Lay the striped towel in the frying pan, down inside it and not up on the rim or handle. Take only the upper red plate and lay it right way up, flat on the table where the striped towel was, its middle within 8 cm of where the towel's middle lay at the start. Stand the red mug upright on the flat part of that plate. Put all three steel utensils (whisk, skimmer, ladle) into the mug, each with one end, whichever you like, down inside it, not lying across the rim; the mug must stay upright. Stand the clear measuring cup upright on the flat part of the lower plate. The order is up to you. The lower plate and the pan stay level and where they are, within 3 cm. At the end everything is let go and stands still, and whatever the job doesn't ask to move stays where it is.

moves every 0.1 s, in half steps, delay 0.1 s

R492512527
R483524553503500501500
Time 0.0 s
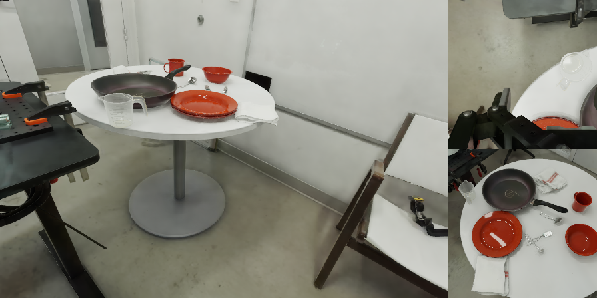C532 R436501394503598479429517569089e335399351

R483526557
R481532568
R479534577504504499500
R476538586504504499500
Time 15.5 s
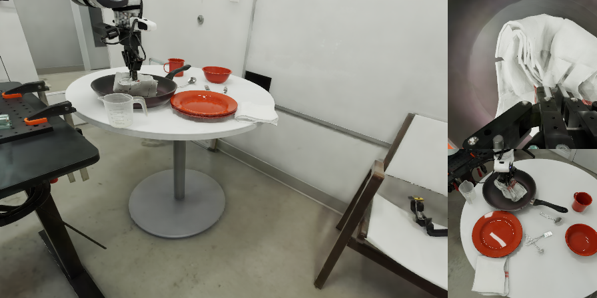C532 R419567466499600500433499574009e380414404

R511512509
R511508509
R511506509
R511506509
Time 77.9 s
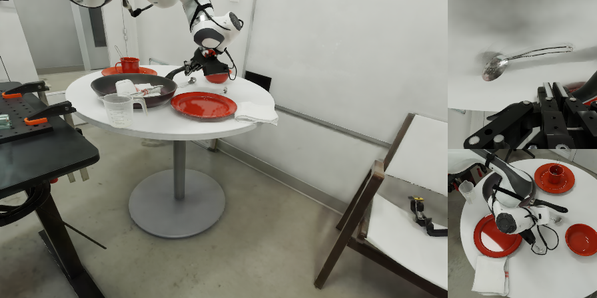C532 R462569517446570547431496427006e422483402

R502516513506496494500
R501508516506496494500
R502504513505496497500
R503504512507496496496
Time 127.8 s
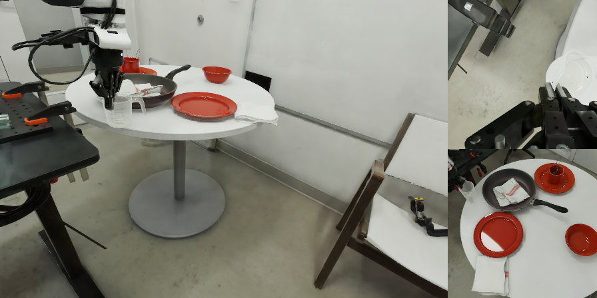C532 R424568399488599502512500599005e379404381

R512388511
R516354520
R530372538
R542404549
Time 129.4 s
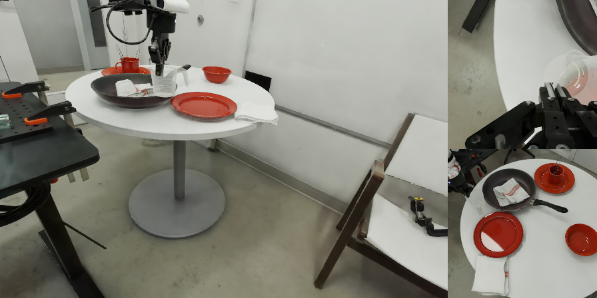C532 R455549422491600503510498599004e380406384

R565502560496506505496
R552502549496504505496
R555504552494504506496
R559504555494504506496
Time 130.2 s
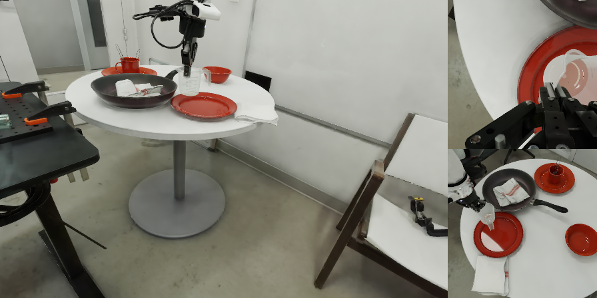C532 R474551437490599503510498599004e393416394

R565516557495506503496
R553512546493506504496
R539528536493504504496
R527536525495504503496
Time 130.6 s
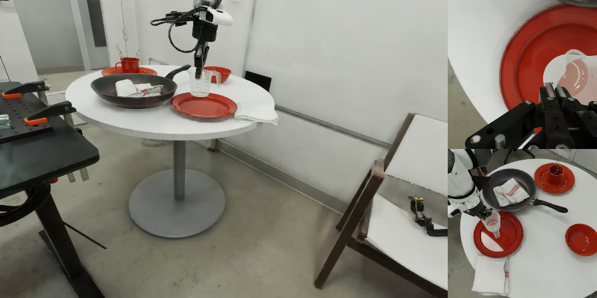C532 R483553444490599503511498599004e399423398

R518540519495504503496
R516536516495506503496
R511520512497506502496
R508514509497506502496
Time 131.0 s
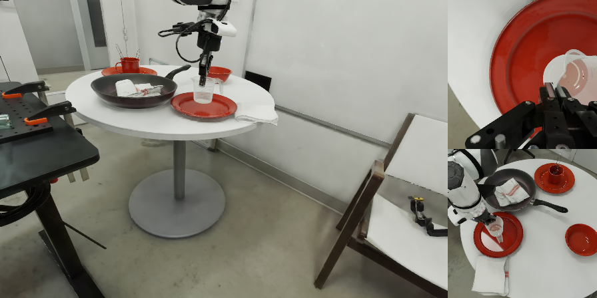C532 R485560447489599503510499599004e403429401

R504508507497506502496
R503508505
R501504504
R499504503
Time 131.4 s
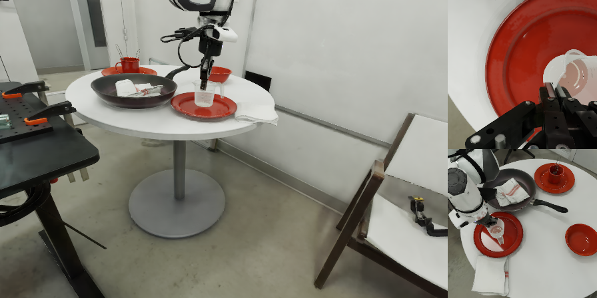C532 R486564447488599502511499599004e405432402

R499506503
R501508504
R502506503
R501506502
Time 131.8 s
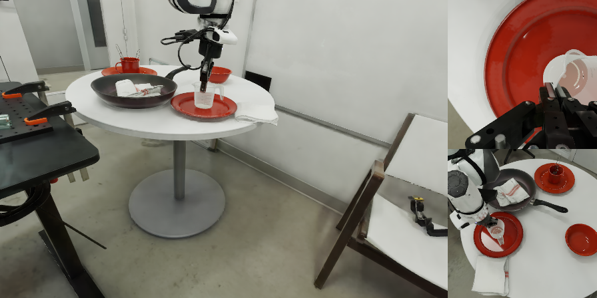C532 R486565447488599502511499599004e405433403

R501506502
R499506503
R499506503
R501506502
R501506502
R500506500
R499506498
R499506498
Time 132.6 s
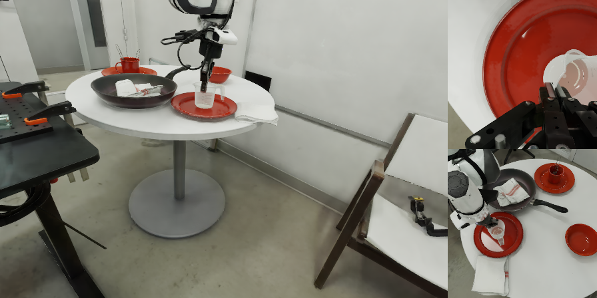C532 R486565448488599502513499599004e406433403

R498506497
R498504497
R498504497
R498504497
R498504497497498499532
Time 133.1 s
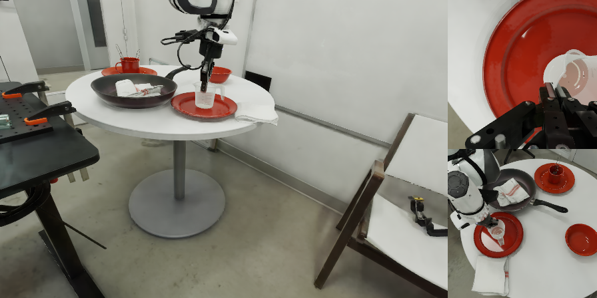C532 R487565448488599502513499599004e406433403

R498504497497498499532
R498502497497498499529
R502494499499498498521
R508458502501498497512
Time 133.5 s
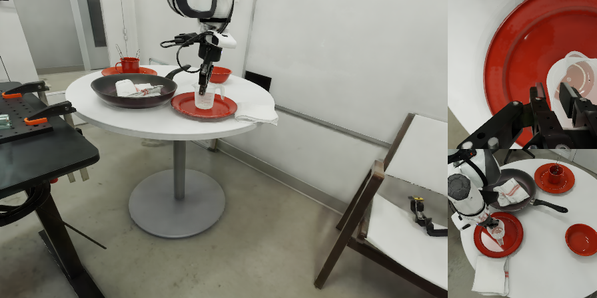C532 R486568447487599501513500599028e406434403

R510428501
R506394498
R499368491
R491356487
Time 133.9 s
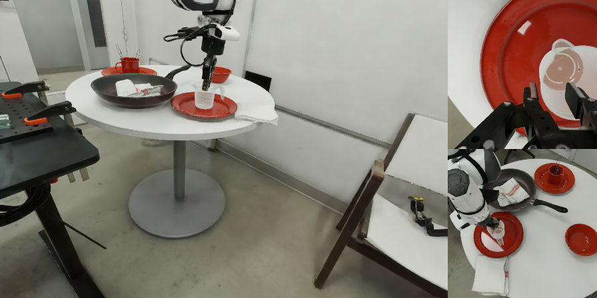C532 R489561449490599502513499599036e405432402

R484354484
R482378483
R480402485
R480440485
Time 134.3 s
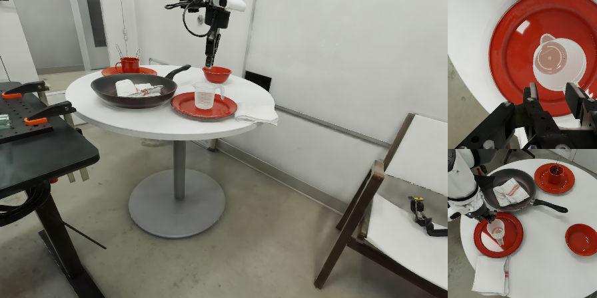C532 R490542449490599503513498599036e400424399

R480468485
R481484486
R481490486
R481490486
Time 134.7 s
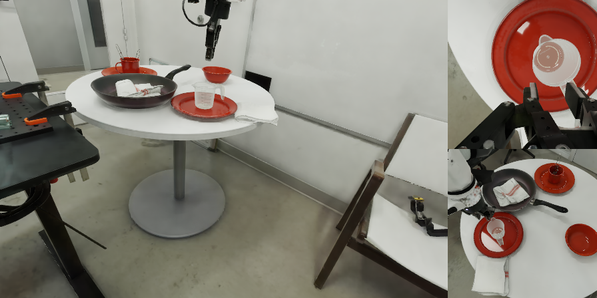C532 R490537449490599503513498599036e399422398

R481490486
R485488488
R487488492
R491490494
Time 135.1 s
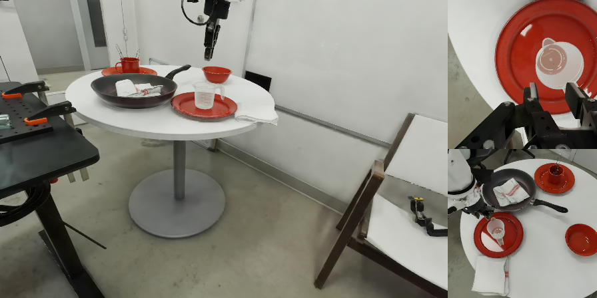C532 R489537448488599502513500599036e398422398

R493494497
R496498498
hold
hold
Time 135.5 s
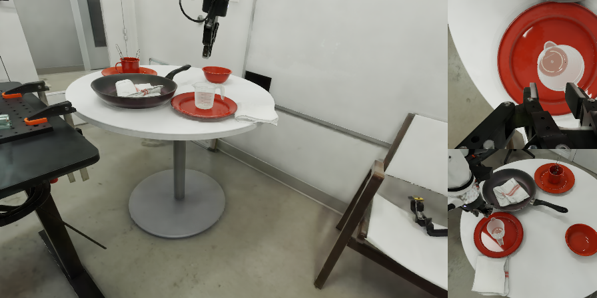C532 R487536447488599502513500599036e397421397

hold
R504502502
R504502502
R504502502
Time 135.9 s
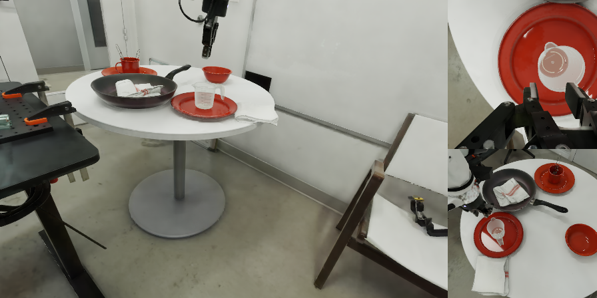C532 R487536447488599502513500599036e397421397

R504502502
R504502502
R504502502
R504502502
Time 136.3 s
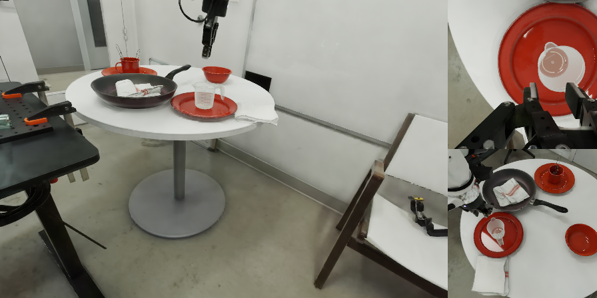C532 R487536447488599502513500599036e397421397

R504502502
R504502502
R504502502
R504502502
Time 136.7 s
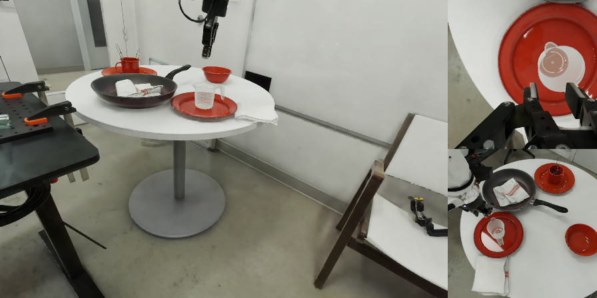C532 R487536447488599502513500599036e397421397

R504502502
R504502502
R504502502
R504502502
done
